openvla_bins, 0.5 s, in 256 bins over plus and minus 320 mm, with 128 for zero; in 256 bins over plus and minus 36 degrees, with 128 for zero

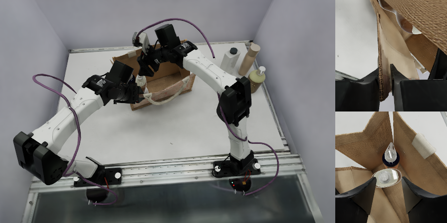R -114 -189 817, -86 10 51, 18 -87 47, 51. L -113 -64 788, 18 1 98, 7 -100 -1, 10. Camera 866, -1 -46 -89

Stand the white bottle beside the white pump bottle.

128 127 128 128 128 128 150 128 128 128 128 128 128 0
